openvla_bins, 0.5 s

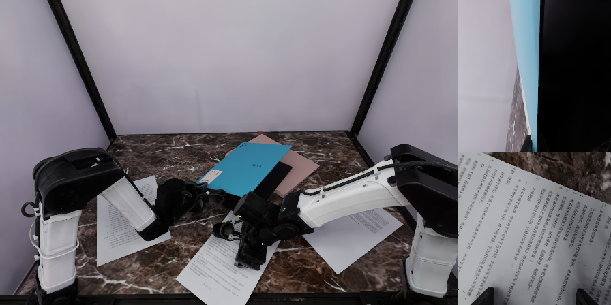R 33 280 665, -43 61 66, 22 -64 73, 71. L -85 112 802, 44 -34 83, 17 94 30, 5. Camera 657, -2 -77 -64

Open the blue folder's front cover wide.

138 137 117 130 184 174 190 120 119 125 102 161 71 0
